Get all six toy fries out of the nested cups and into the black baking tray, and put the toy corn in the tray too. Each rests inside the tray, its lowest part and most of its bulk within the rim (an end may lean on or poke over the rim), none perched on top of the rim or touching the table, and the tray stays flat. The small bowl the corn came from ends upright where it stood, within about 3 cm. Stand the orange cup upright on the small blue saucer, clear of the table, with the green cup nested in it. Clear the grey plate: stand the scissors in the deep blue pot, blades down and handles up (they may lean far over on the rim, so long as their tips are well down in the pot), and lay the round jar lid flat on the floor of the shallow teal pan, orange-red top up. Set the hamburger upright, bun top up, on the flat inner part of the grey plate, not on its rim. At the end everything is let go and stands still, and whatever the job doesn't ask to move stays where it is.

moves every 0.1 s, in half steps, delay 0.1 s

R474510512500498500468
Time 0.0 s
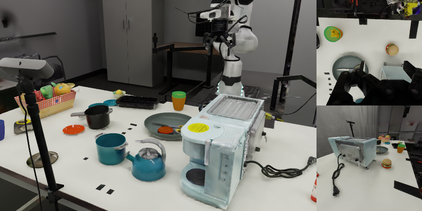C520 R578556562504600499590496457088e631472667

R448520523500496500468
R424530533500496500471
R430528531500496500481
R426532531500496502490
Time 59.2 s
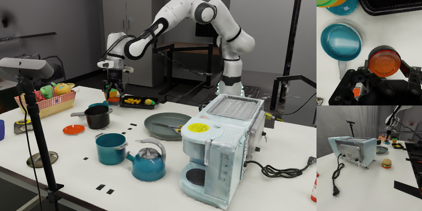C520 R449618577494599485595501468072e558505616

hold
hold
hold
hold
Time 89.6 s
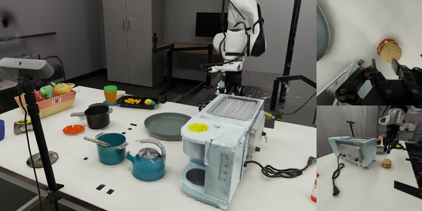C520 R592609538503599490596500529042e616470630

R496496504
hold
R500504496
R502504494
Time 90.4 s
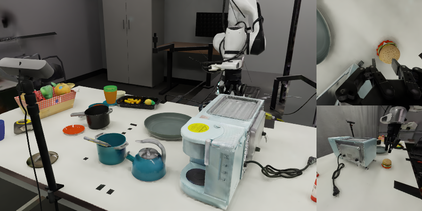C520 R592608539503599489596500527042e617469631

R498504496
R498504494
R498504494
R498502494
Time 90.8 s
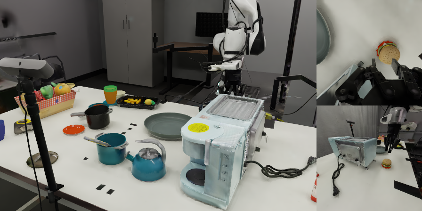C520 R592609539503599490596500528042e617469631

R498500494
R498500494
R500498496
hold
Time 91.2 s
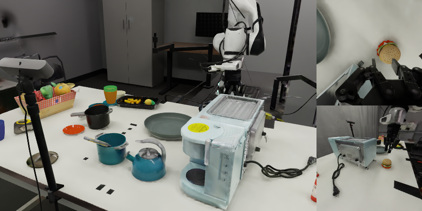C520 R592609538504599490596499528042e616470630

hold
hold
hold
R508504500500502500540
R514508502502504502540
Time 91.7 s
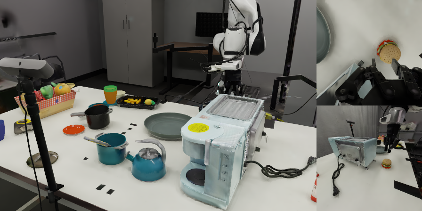C520 R592609538504599490596499528049e616470630

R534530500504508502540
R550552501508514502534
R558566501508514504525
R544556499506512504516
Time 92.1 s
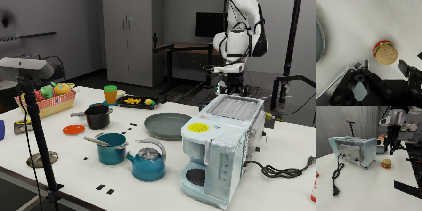C520 R598613538504600493597498524080e616470627

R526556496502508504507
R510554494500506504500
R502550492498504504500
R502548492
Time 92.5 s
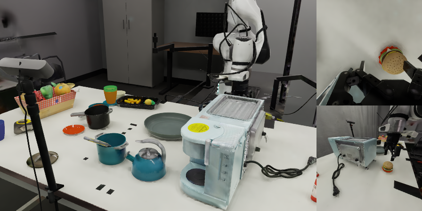C520 R601621539503600495597499522087e614472620

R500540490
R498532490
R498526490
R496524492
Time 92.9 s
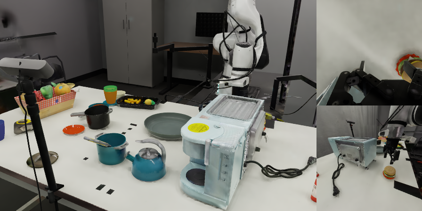C520 R602626538503600495597498522087e612474615

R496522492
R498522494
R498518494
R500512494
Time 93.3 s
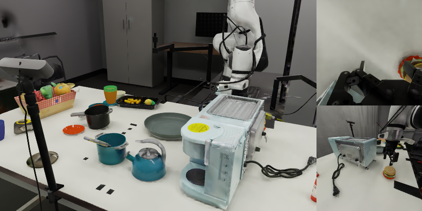C520 R601630538503600495598499522087e610476612

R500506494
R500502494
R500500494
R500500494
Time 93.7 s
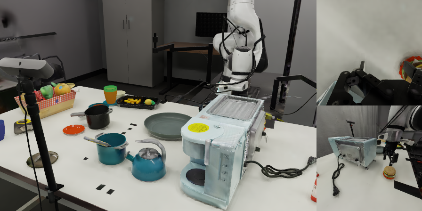C520 R601630538502600495598499522087e610476612

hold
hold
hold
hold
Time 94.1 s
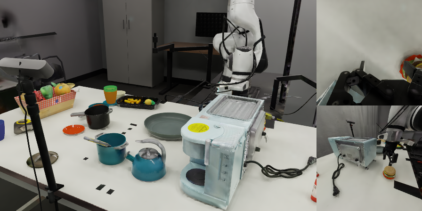C520 R601630537501600494598500521087e610476611

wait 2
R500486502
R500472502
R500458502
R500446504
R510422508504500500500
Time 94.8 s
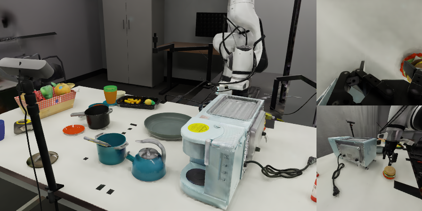C520 R601628536501600492598501521087e611475614

R522402510506498500500
R564390507510496500500
R600388503514494500500
R590416505512496500500
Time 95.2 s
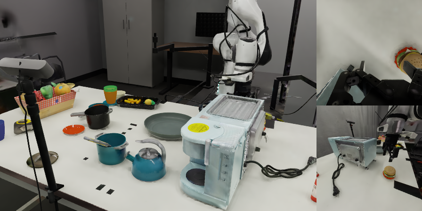C520 R608614535500600496597501522087e616472622

R560446509508498498500
R524472514506500498500
R506488516506502496500
R502492514506502496500
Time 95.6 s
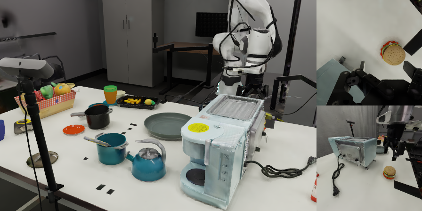C520 R613610534499600497597501523087e619470627

R502492514506502496500
R502490510
R502490504
R502492502
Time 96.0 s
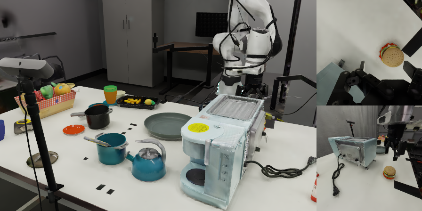C520 R613610536501600499598500522087e619470627

R502494500
hold
hold
hold
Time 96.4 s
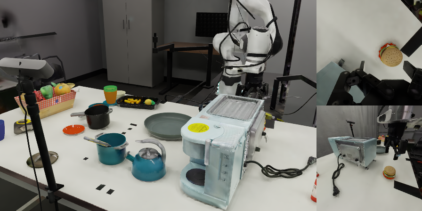C520 R614609536501600499597499523087e619470628

hold
R512506498
R524510498
R544532497
R558554495500504502500
R566570493
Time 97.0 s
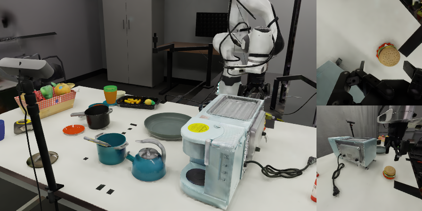C520 R618610536501600500597499524087e620470626

R552562489
R532566488
R514564488
R506562486
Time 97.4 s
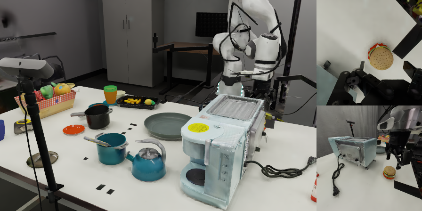C520 R624618537500600501597500523087e619472620

R504558488
R502552488
R500546486
R500540486
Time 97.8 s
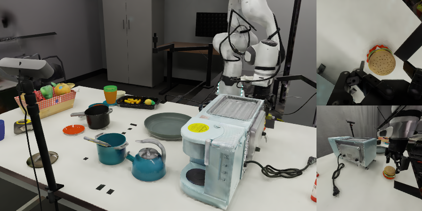C520 R624624537500600501597499523087e617474615

R502536486
R502536486
R504536486
R504532486
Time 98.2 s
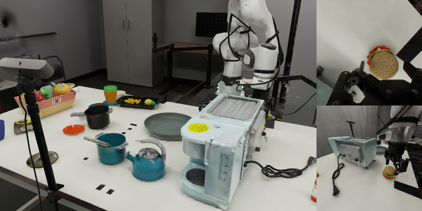C520 R623627537500600501597499523087e616475612

R506526488
R506520488
R504516488
R504516488
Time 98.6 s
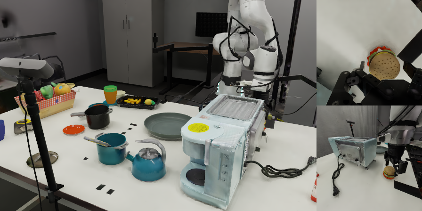C520 R624628536501600501597499523087e615476611

R504516488
R504514492
R504510494
R502506496
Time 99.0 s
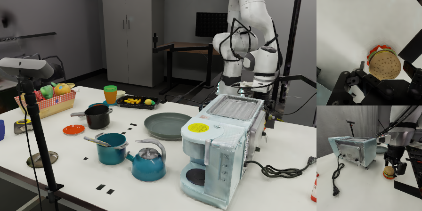C520 R624630535500600500598500522087e615477609

hold
hold
hold
hold
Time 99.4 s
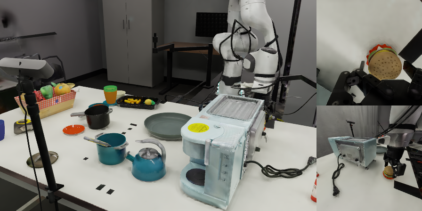C520 R624631535500600499598500522087e615477608

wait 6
R500498502502500500460
R500498502502500500460
R498498502502500500460
R498498502502500500460
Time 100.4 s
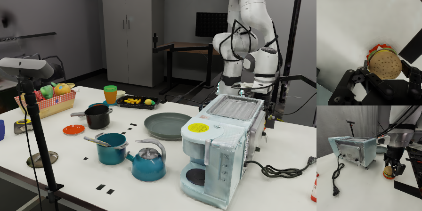C520 R624630535500600499598500522067e615477608

R500498504502500500460
R500500504502500500460
R500500504502500500460
R500500504502500500460
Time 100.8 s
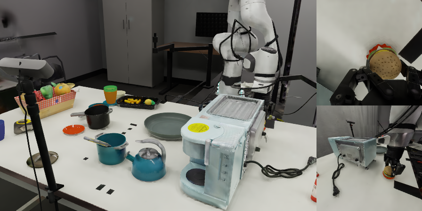C520 R624630535500600499598500522066e615477608

hold
hold
hold
hold
R498476502
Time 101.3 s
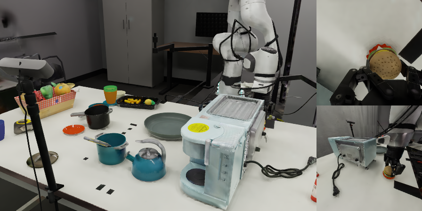C520 R624630535500600500598500522066e615477609

R498452502
R494424498500502498490
R490404494
R462408497496510500490
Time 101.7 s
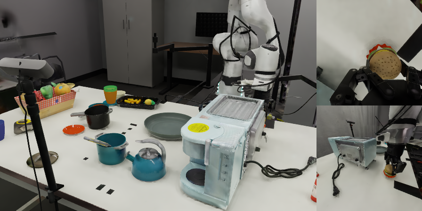C520 R624624535501600502598499520066e617475614

R436422501496518502490
R418436505496522502490
R406460509496524500490
R402476511496526500490
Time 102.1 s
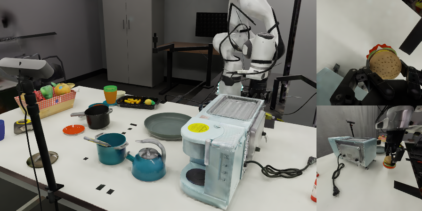C520 R614614535500600501600500509066e617472622

R400488513496526500490
R424494513498520498490
R424496511498520498490
R422496509498520500490
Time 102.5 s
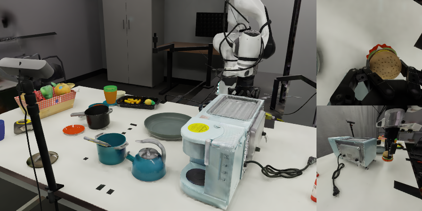C520 R601613536500600501600500496066e615471624

R410496507496524500490
R424496503496520500490
R420496499496520500490
R416498493496522500490
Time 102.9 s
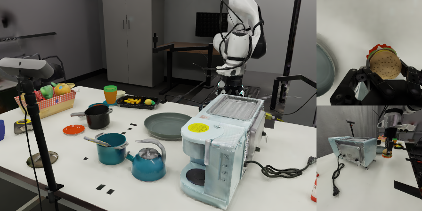C520 R589613539500600501599500486066e613471624

R406500493496524500490
R422502491498520500490
R420506489498522498490
R416506487500522498490
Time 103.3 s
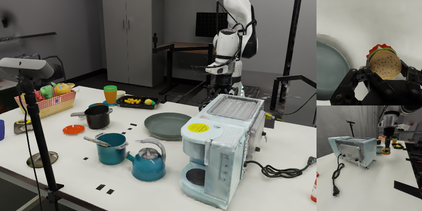C520 R578612540500600500597500476066e610472624

R404506487500526500490
R420508487500522500490
R418510487498522500490
R414510489498524500490
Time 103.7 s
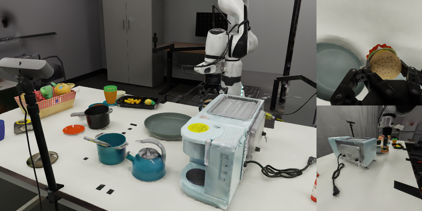C520 R566612540500600500594500466066e607473622

R404508489498526500490
R416508489500522500490
R422508487500520500490
R434510485500518500490
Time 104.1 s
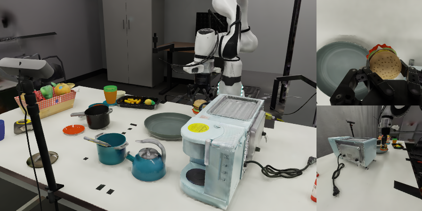C520 R553612540500600500589500455066e603474619

R440510485500516500490
R446510487498516500490
R452510489498514500490
R458508489498512500490
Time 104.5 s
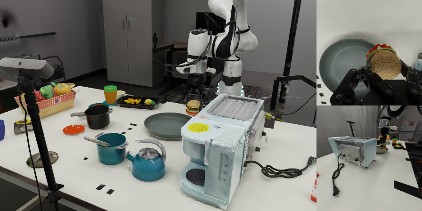C520 R547612539500600500587500450066e601476617

R464508491500510500490
R466508492500510500490
R468508492500508500490
R466508492500508500490
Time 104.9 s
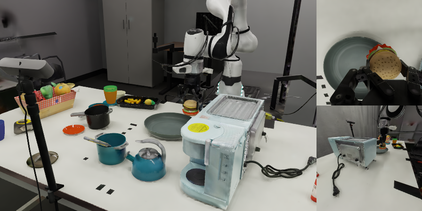C520 R544612539500600501585500448066e599476616

R470508492498508500490
R476508492498506500490
R482508492
R484508492
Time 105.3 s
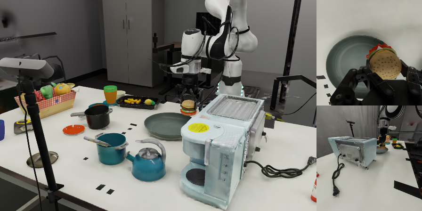C520 R542612539500600500584500446066e599477616

R486508492
R486508492
R488508494
R490508496
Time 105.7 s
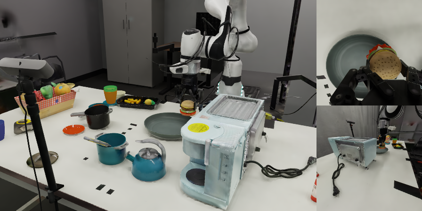C520 R541612539500600500584500446066e598477615

R494504496
R496502498
hold
hold
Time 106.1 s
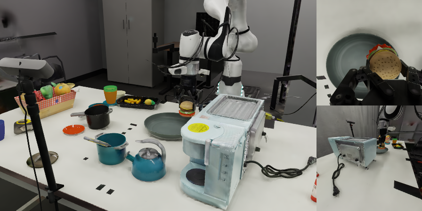C520 R540613538500600500584500445066e597478614

hold
R472502492500508500490
R442504483500514500490
R438506483500514500490
R428518481500516500490
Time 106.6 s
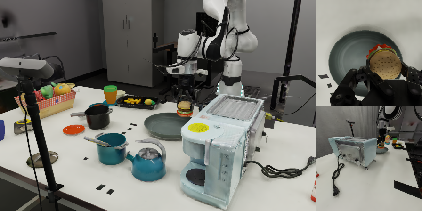C520 R535612537499600499581500441066e595479613

R424528481502516498490
R422534477502516498490
R440530481504512498490
R464540485504508496490
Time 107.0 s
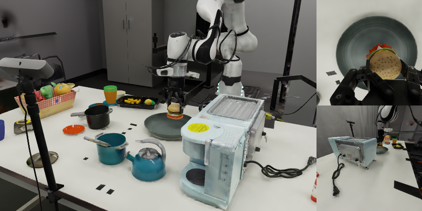C520 R522617534498600498576500435066e590484608

R486546490504506496490
R496548494504504496490
R498544496
R498538496
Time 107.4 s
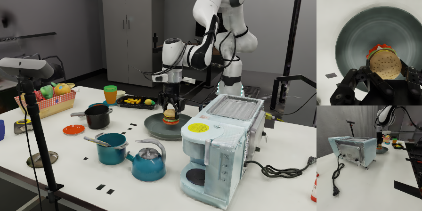C520 R521623534500600500574500433066e586488604

R496530494
R496526494
R496522494
R496522494
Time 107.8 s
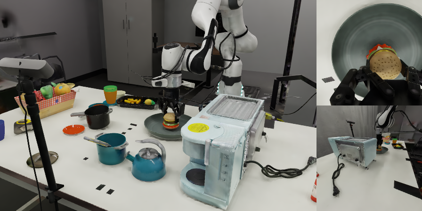C520 R521627534500600500574500433066e585490603

R496522496
R498518496
R498512496
R498508496
